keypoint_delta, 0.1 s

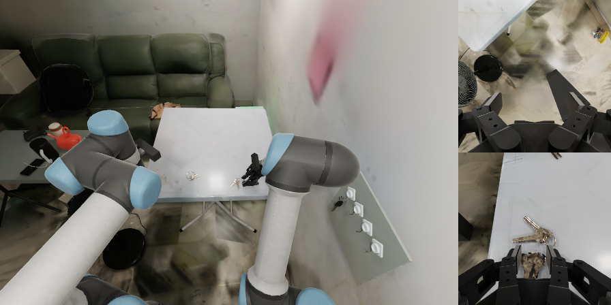R 92 941 679, -64 77 -1, -1 0 100, 34. L -281 602 390, -1 100 1, 79 1 -61, 85. Camera 975, 0 73 68, 100 -1 0

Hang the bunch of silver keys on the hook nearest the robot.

R501503501497498500497498500
